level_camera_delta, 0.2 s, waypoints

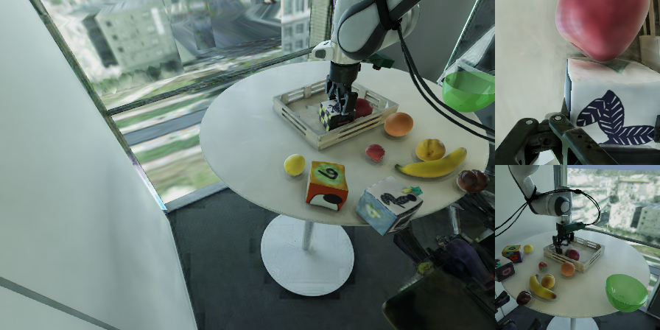R 231 440 646, 0 100 0, 18 0 -98, 70. Camera 496, -8 70 71, 99 12 0

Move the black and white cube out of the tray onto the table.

R500499500500500500460
